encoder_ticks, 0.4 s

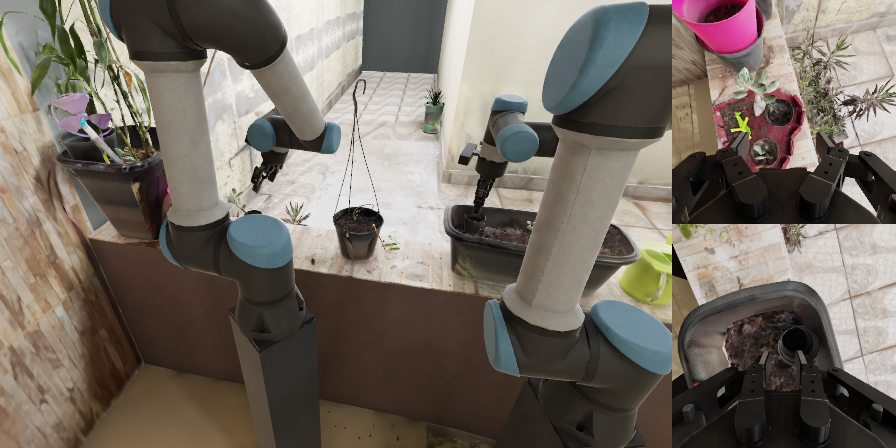R joints -194 -84 116 -126 -88 -70, 473 -113 194, 6 4 -100, 97 -22 5, 28. L joints -239 -86 132 -139 -65 -83, 423 533 191, 7 41 -91, 99 -15 0, 75. Camera -499 12 712, 80 25 -55, 29 -96 0
-162,1093,3365,618,1043,1250,28,-666,1069,3551,467,1305,1100,75

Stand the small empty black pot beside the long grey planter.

-131,1109,3396,542,997,1305,28,-666,1069,3551,467,1305,1100,75
